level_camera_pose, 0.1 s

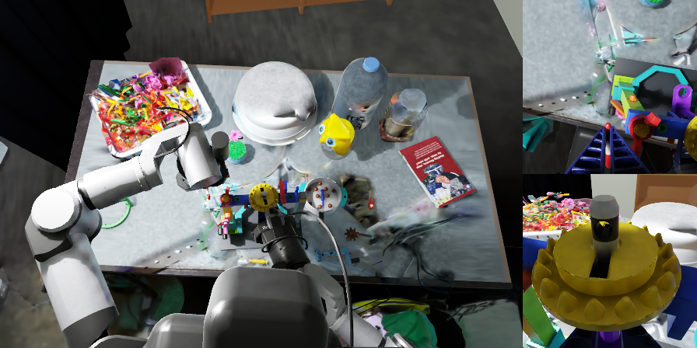R 28 1115 393, -36 29 89, 93 0 38, 20. L -125 990 404, -5 98 22, 97 -1 24, 6. Camera 1326, 2 91 40, 100 -2 0
R507779348464529589593500538020 L469747351495598522597499524006

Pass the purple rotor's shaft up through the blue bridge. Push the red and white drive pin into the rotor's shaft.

R507779348464529589593500538005 L476749354495597522597499524000
